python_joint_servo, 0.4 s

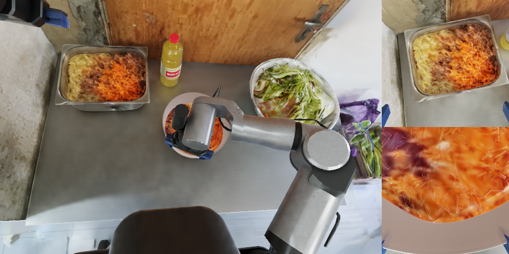R joints -106 -60 94 -110 -99 71 6, 342 -123 121, 2 0 -100, -41 -91 0, 101. L joints 23 164 39 -54 -31 -73 -94, 532 223 494, 56 -7 -82, -14 -99 -1, 101. Camera 145 -5 876, 36 -17 -92, -7 -98 16
right.servo_j([-1.842, -1.048, 1.647, -1.915, -1.728, 1.243, 0.106])
right.gripper.move(0.101)
left.servo_j([0.407, 2.862, 0.680, -0.943, -0.545, -1.266, -1.634])
left.gripper.move(0.101)

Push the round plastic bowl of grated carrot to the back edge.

right.servo_j([-1.841, -1.046, 1.662, -1.863, -1.688, 1.242, 0.070])
